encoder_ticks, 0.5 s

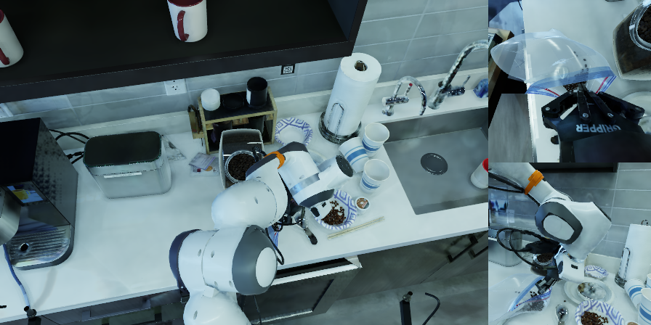R joints -126 -33 114 -121 59 104 34, 517 43 59, -12 49 -86, 98 19 -3, 6. Camera -53 21 1251, 53 11 -84, 21 -98 0
612,1677,3344,674,2725,3236,2437,6

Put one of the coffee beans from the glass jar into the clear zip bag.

609,1672,3347,678,2735,3247,2427,0
